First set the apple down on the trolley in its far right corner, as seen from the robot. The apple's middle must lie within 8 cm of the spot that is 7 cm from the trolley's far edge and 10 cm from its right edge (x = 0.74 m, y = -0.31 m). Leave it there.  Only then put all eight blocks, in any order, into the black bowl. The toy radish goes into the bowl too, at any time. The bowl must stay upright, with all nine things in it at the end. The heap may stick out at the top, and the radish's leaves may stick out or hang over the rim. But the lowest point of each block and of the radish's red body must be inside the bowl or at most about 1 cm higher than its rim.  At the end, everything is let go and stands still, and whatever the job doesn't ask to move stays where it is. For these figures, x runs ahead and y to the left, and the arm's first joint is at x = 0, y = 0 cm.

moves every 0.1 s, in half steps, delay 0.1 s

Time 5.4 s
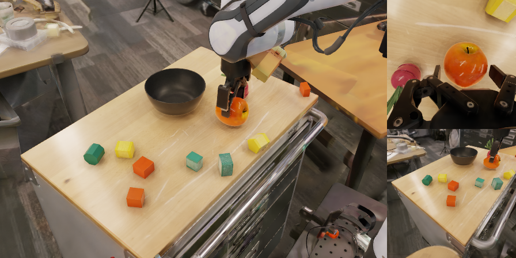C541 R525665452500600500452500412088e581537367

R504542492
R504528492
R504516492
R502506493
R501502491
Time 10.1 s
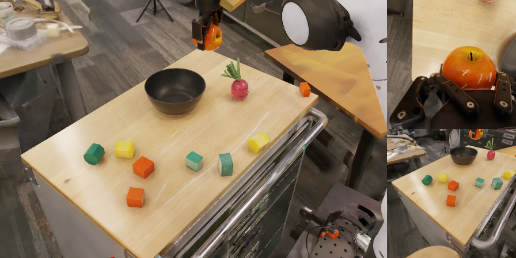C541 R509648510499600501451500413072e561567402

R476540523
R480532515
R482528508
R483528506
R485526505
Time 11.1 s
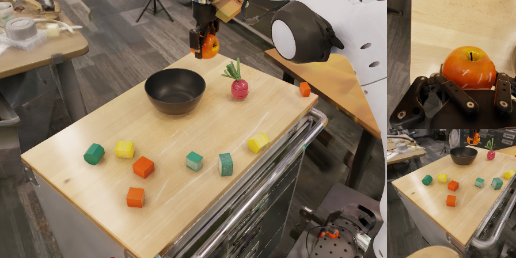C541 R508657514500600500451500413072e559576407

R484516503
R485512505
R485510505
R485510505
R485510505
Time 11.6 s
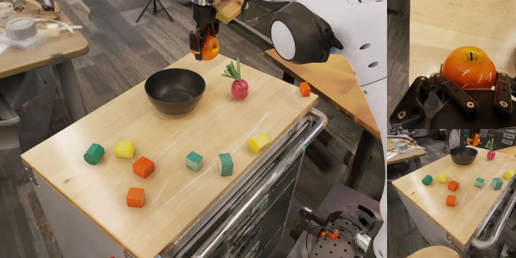C541 R507658514500600500451500413072e559576407

R487508504
R490506503
R496504499
R499500498
R503496495
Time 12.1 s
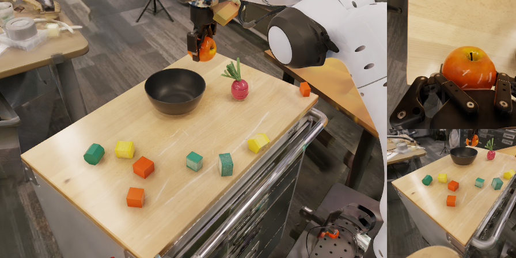C541 R505660515499600500452500412072e558579408

R503496495
R503496497
R503498497
R504500499
hold
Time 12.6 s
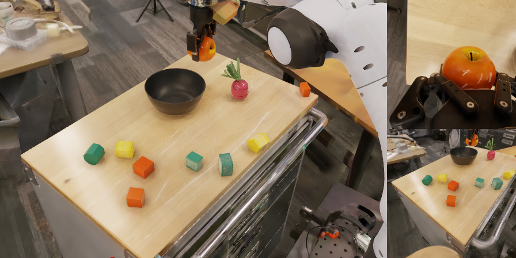C541 R505660515500600499453499412072e558579408

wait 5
R499518498
R501536497
R501548497
R499554503
R496550508
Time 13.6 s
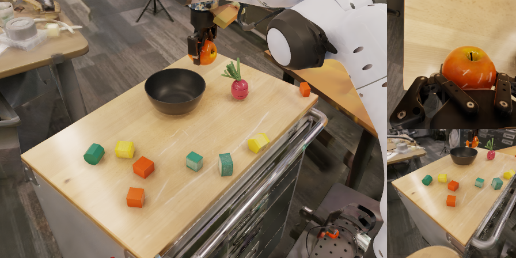C541 R506663514501600498452498412072e558580409

R495546510
R495530510505500503490
R494518508505500503490
R494508508505500503516
R492504509505500503516
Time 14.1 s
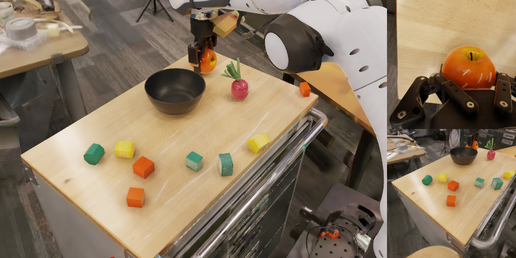C541 R506669514501600497452498412072e557582409

R494504508505500503516
R494504508505500503510
R496506506
R499506503
hold
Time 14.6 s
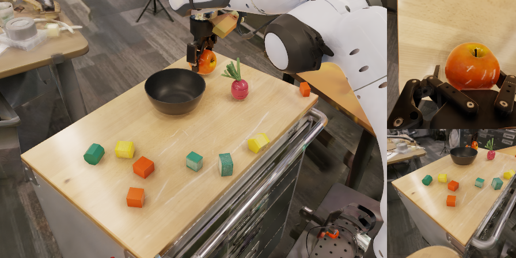C541 R506670515500600499452500412088e557582409

hold
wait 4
R499482498
R499468498
R499430498
R501400496
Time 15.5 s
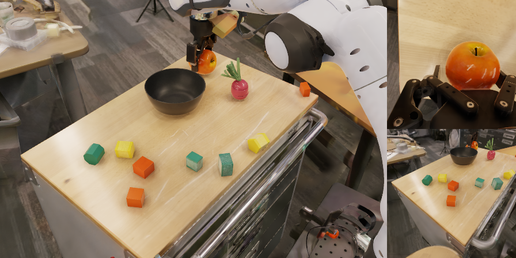C541 R505668516499600501452500412088e558579408

R513376468497504499500
R528366443497508497500
R539390420496512495500
R548418401496514493500
R555444392495514491500
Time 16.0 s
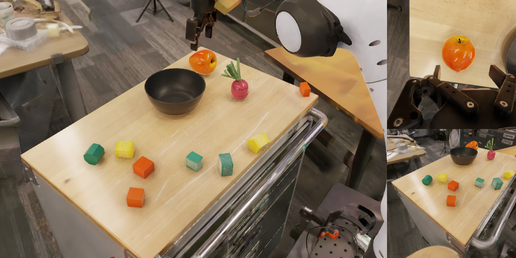C541 R505648511496600501451499413088e560569403

R550468413498512492500
R549476417500512494480
R551480416500512494480
R555478409502512493483
R546480426502510493492
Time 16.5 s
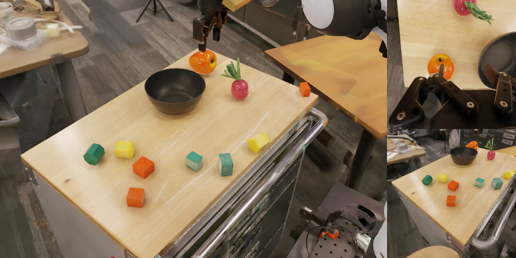C541 R511641495497600499446497416071e566554391

R546480422503512495500
R548482419503512495500
R551482412504512494500
R544484429504510494500
R546484426505512496500
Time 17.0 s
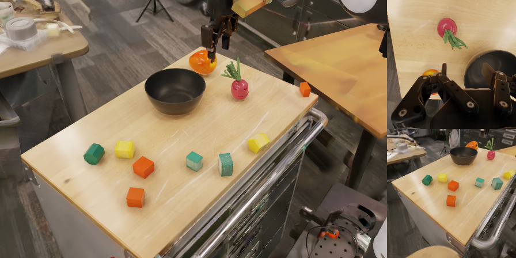C541 R517638479498600498442497419067e574544378

R547488424505512496500
R551490416505514496500
R544490433503512497500
R542492430503512497500
R544494427505512496500
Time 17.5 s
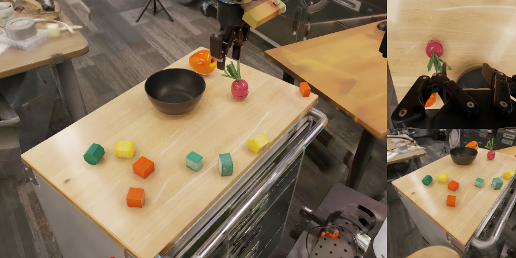C541 R522638467498600498438497421067e582538369

R548496419505512496500
R538496435505510496500
R537498433505510496500
R539502431505512496500
R542506423505512496500
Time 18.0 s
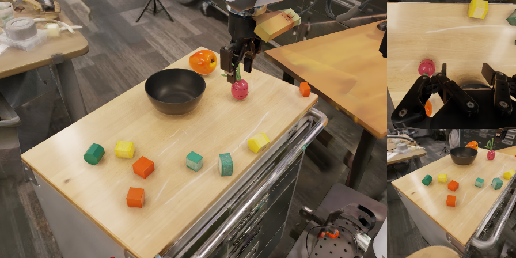C541 R528639453499600497435497424067e591534359

R535502440508510498500
R535508440508512498500
R536514436508512498500
R538522429506514498500
R532514450506510498500
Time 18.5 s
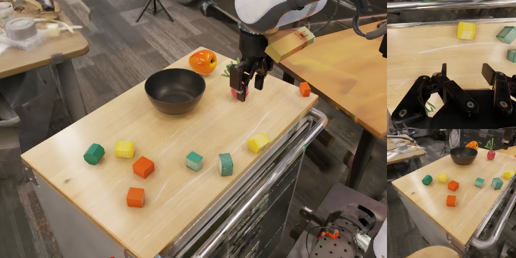C541 R533643439499600497431497428067e600533350

R529520459506510498500
R527524468508510498500
R524528471507510496500
R521522481505510496500
R518518490505508496500
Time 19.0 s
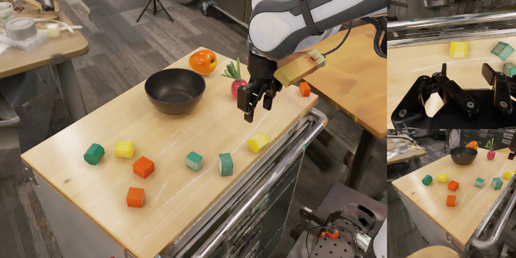C541 R537649428499600497428497430067e606534345

R515516501506508498500
R513514506508508498500
R511512509505508496500
R512510511505508496500
R509504514505506496500
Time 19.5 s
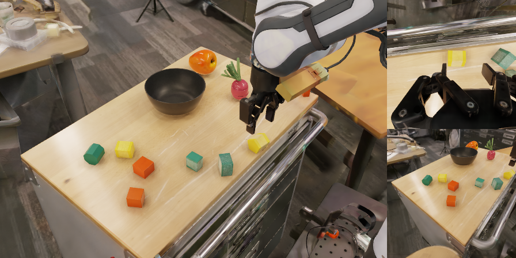C541 R539654425498600498427497432067e607534344

R507504517505506496500
R508506518505506496500
R508508518505506496500
R507504521505506496500
R507500521504504494500
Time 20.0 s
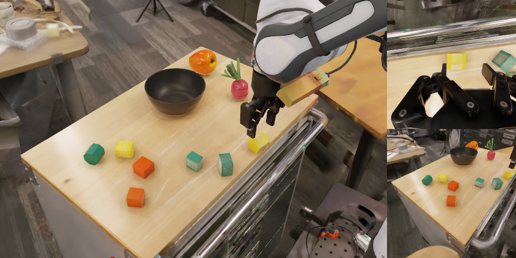C541 R539657424498600498426497432067e607534344

R505498523504504494500
R505496523504504494500
R505496523504504494500
R505496523504504494500
R503496522503504495500
R501496516
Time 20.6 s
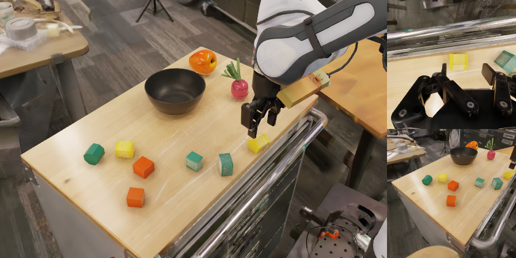C541 R540657425499600499426499433067e606534344

R498498513
R500500506
hold
hold
R501498497
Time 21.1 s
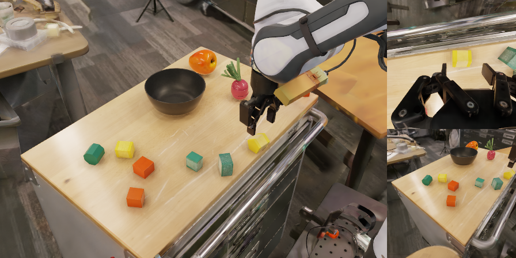C541 R540657427500600500425500434067e605533345

R501498496
R503498495
R503498495
R503498495
R503498495
R501498496
R501496497
R501496497
hold
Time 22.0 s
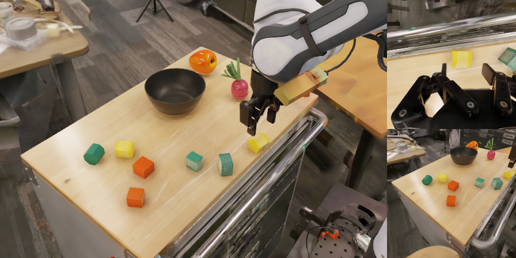C541 R540657427500600500425500434067e605533345

hold
hold
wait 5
R499516498
R501528496
R499548496
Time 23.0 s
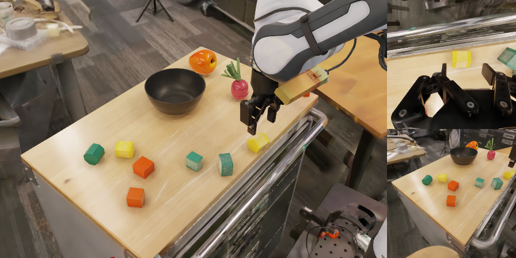C541 R540657426501600499425500434067e604533345

R497566499
R495568504
R494564508
R492554509
R491544511
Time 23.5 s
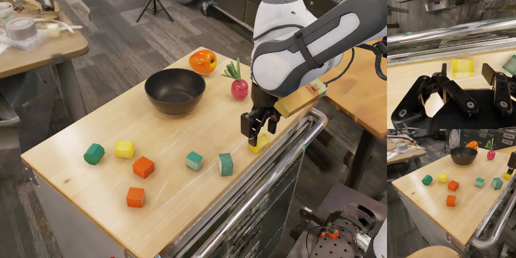C541 R541665425502600499425500434067e602533348

R490532509
R492524509504502505500
R492518507504502505460
R492514507504502505460
R494512506502502506460
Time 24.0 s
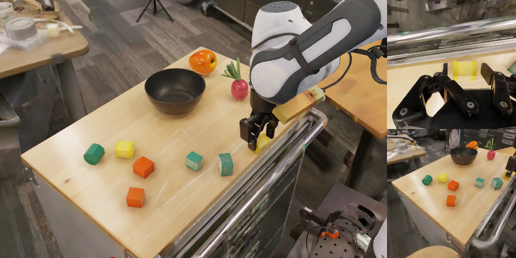C541 R541668425502600499425501434059e599533350

R494512506502502506460
R495512504501502504460
R496512501501502502460
R497512499499500503460
R497512499498500501460
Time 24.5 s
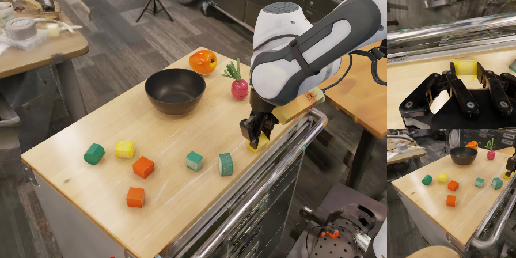C541 R540668426500600501425501434041e599533351

R497512499
R499512496
R499510496
R499510496
R499496496
R499480496
R479456513
R461432527
R442422542
R432424549
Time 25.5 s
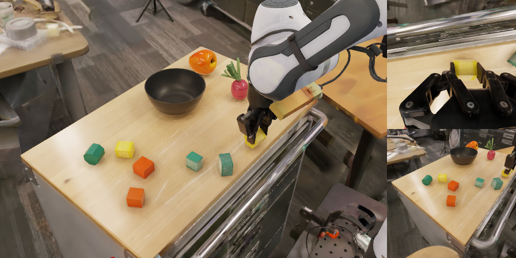C541 R536663430499600502425500434041e598533351

R429436552
R425450556494500496490
R422458559494500496490
R420460559494500496490
R418462560494498494490
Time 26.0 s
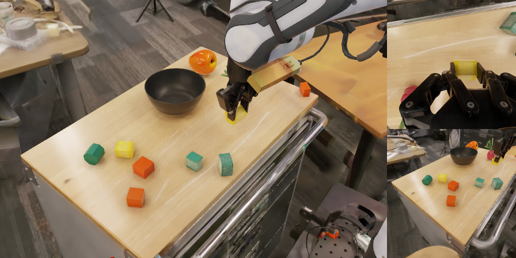C541 R525655439497600503424500435041e593534356

R418464560494498494490
R417464561494498496490
R417466561494500496490
R417468562494500496490
R418468560494498496490
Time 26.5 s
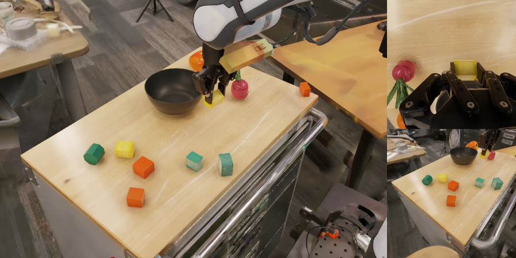C541 R511651451498600503424500434041e582537364

R422472557494498496490
R429474548494498496490
R438476541494498496490
R452476528494500496490
R461478521495500497490
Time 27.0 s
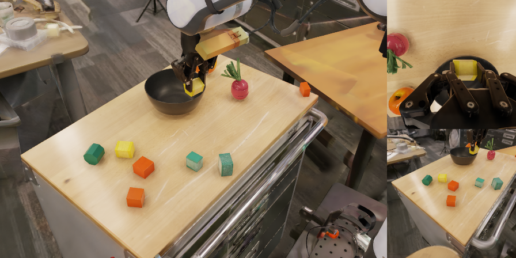C541 R500650461499600503425501434041e572542372

R468478517493500498490
R471478514493500498490
R474478511495500497490
R476478510
R482478504
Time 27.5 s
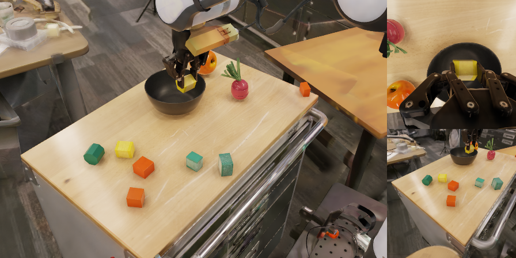C541 R495650465499600502424501434041e567545376

R484480501495500497490
R484484501493500498490
R483484499493500498490
R487482498493500498490
R490480495
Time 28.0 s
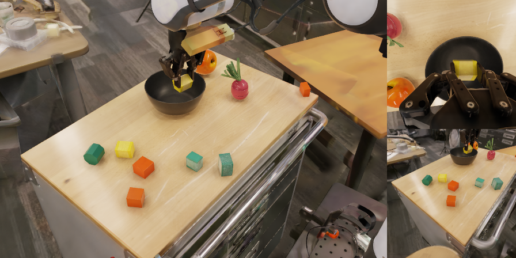C541 R492652467499600502424501435041e565546378

R494476494
R496474493
R495474491
R495474491
R496478493
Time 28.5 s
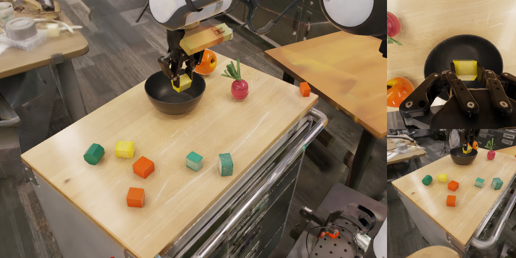C541 R492651467500600501424501434041e565547378

R500486494
R503494497
R504500499
hold
hold
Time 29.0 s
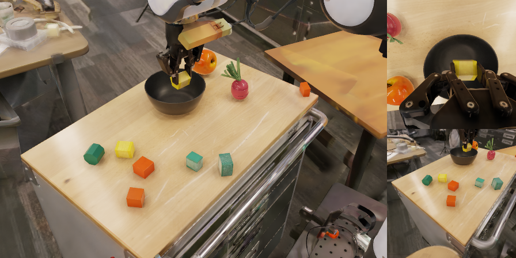C541 R491649467500600499424500434041e565547379

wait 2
R501520496
R502538493
R502566493
R501588497
R499572503
R497560505505498503490
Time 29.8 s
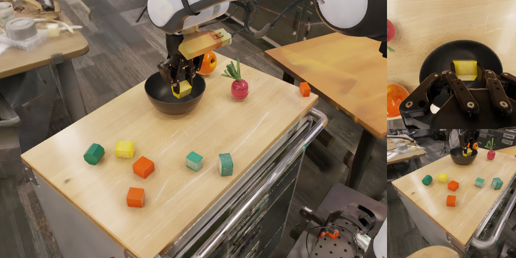C541 R492657465502600498424500435041e563548380

R496546506506498504490
R496538506506498504490
R497536505506498504490
R500526506506498504490
R498518507506498504490
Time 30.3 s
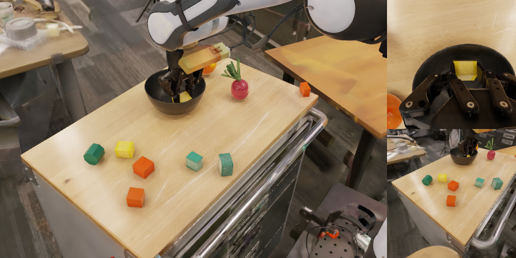C541 R492665465502600498424500435041e561551382

R497510505504498505514
R497506505504498505512
R497504505503498503512
R497504505505498503505
R499506503
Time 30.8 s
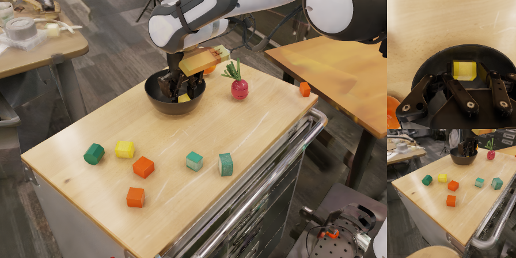C541 R492666465501600498424500435053e561551382

R500504500
hold
hold
hold
R502496499
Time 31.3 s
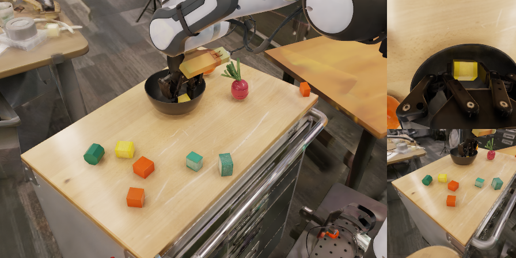C541 R491667466500600500425500434052e561551382

R502496499
R502480499
R502466499
R495432491500494500500
R491404484499490498500
R476406464497484497500
R461416452498482494500
R452434444498480494500
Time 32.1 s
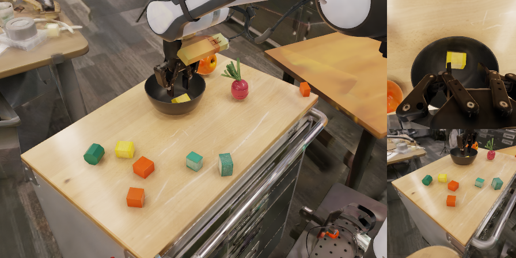C541 R487653462497600501429498430052e564547378

R467460458498484492500
R466476459498484492512
R461484458499484492512
R450486449499482492510
R462488460499486492500
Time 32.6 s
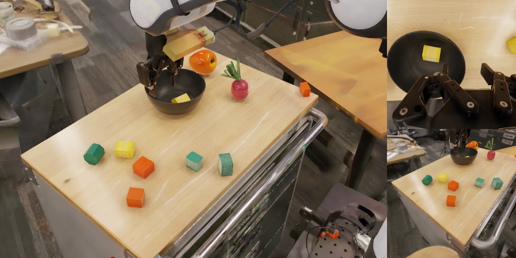C541 R478648453497600500436498423064e564546374

R459492459499484492500
R455496458499484492500
R447498452499482492500
R457500465499486492500
R453506465499486492500
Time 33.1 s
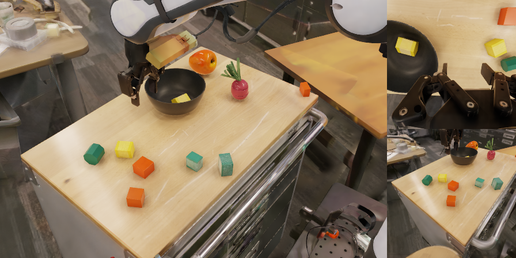C541 R468647442496600500445498417064e561546372

R450512463499484492500
R442516456501482491500
R454514469501486491500
R449516466501486491500
R447518465502484493500
